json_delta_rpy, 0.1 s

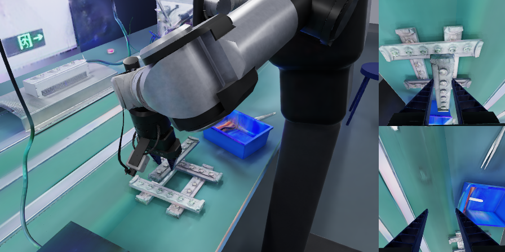R 334 -128 142, 0 -1 -100, -99 17 0, 59. L 265 264 75, -1 -21 -98, 100 -3 0, 38. Camera -112 823 614, 41 -75 -52, -88 -48 0

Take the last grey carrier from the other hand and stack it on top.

{"right": {"position": {"x": -0.5, "y": -3.3, "z": 0.6}}, "left": {"position": {"x": -3.7, "y": 5.9, "z": -5.3}, "rotation": {"roll": -0.4, "pitch": -0.5, "yaw": 0.5}, "grip": 0.00}}
